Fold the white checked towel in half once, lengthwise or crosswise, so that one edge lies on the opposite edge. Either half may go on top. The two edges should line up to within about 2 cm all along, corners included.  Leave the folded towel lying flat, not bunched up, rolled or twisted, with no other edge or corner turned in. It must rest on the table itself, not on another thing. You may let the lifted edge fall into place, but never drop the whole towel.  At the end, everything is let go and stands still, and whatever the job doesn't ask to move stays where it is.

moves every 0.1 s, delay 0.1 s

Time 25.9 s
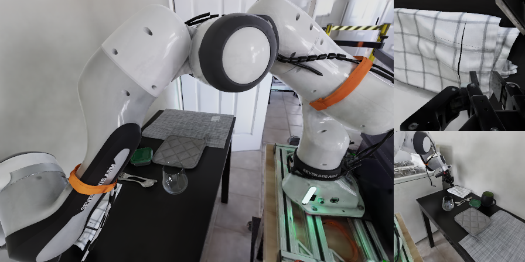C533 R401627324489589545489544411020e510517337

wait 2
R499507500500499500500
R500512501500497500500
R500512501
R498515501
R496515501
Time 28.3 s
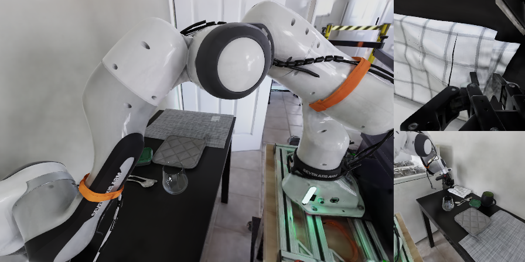C533 R401634325488589544492543410020e509520337

R499505499
R500505499
R500505498
R501505498
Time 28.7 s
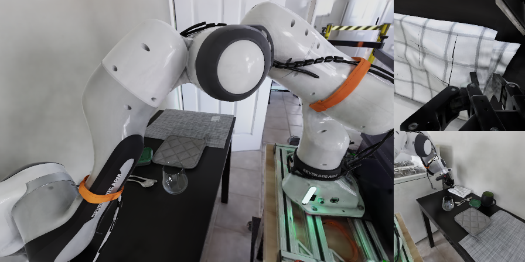C533 R401634325487589544491544410020e509521337

R501505498
R501505498
R501505498
R501505498
R501505498
R502505498500500499480
R502505498500500499480
R503505498500500499483
R504506498500500499490
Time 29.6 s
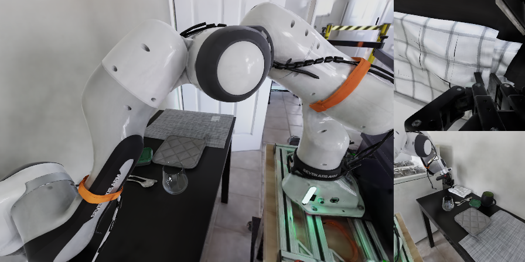C533 R400634325486588545491544411010e508521337

R504506498499500499490
R504506498499501499490
R504506498
R504506498
R504506498
R504506498
R504506498
R504506498
R504506498
R504506498
R504506498
R504506498
R504506498
R504506498
R504506498
R504506498
R504506498
R504506498
R504506498
R505499500494500499490
R505492501488500500490
R506484503482500500490
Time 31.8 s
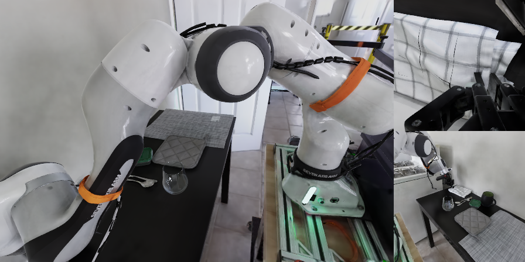C533 R399634325485589544491543410010e508520337

R510477506478500499490
R515470508477500498490
R518463508477499498490
R520457507477499499490
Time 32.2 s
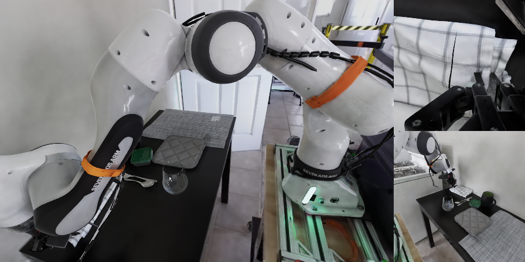C533 R397632327483595527489525404010e509516346

R522454505477498499490
R523456504479498499490
R524459503481498499490
R523469499487498499490
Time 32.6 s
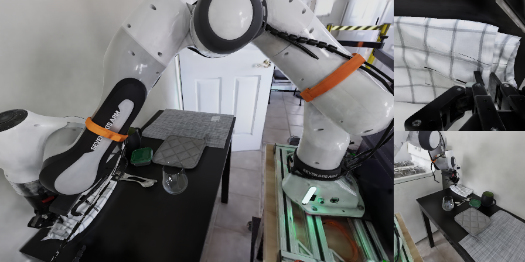C533 R397623330481598505488503401010e512508357

R522477496492497498490
R520483492496497498490
R518485490498497498490
R516485491498498498490
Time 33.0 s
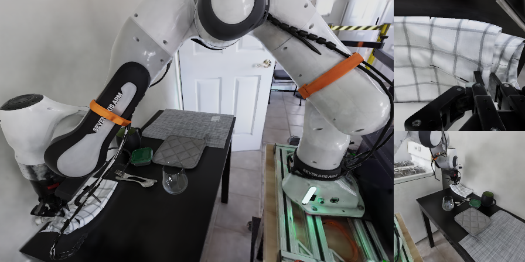C533 R398620332481598498488496401010e514505362

R515484493499498498490
R513484496
R511487499
R508492502
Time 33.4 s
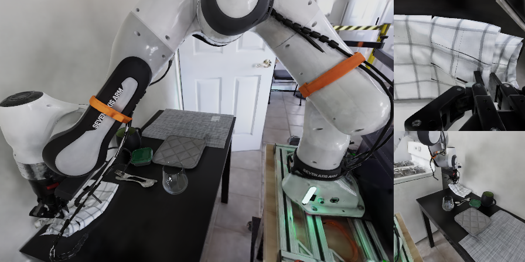C533 R401617329482598496490494401010e516502362

R506498503
R503502502
R500503501
R498503499
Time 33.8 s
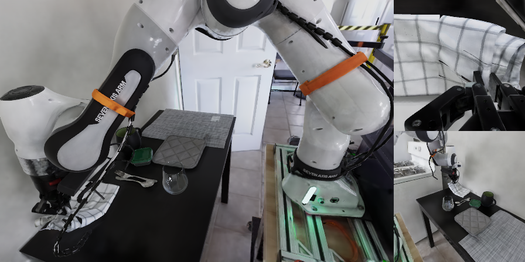C533 R403616330482598497490495401010e517500362

R497502499
R496502499
R496501499
R496501499
R496501499
R496501499
R496502499
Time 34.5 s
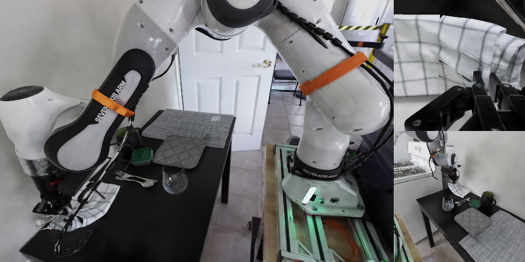C533 R403616330483599497490495401010e517500362

R497502499
R498502499
R499501499
hold
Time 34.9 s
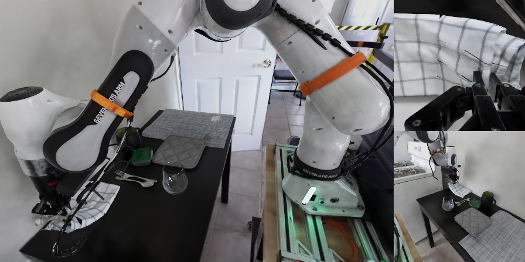C533 R402617330483598496490495401010e517501362

hold
hold
hold
hold
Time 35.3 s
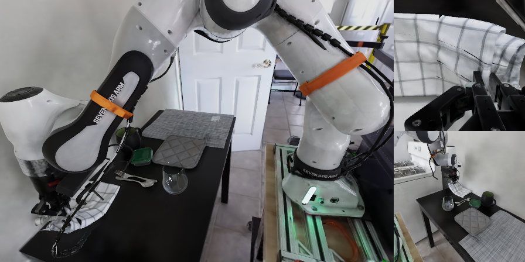C533 R402617330483598496490494401010e517501362

hold
hold
hold
hold
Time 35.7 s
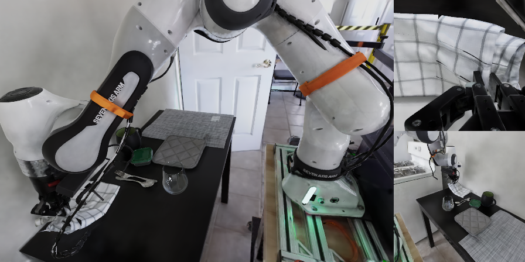C533 R402617329483598496490494401010e517501362

hold
R501491503495500501491
R501482505490500501491
R503473511484500502491
R504468518480500504491
R507472527478500505491
